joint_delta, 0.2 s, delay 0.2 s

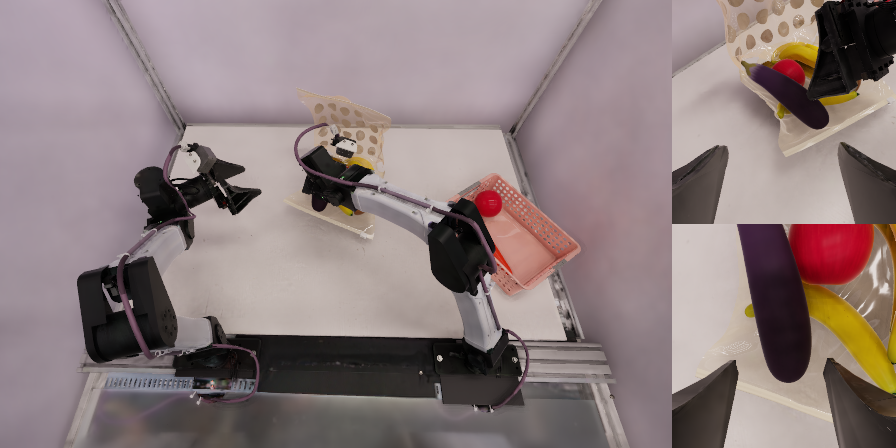R joints 48 122 102 -30 28 52, 407 64 114, 73 11 -67, -13 -95 -29, 62. L joints 15 80 38 43 69 -1, 361 242 216, 60 -80 -1, -80 -60 1, 80. Camera -121 16 838, 50 2 -87, 2 -100 -1

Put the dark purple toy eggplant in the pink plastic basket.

R508513515518513512501 L500500500500500500501
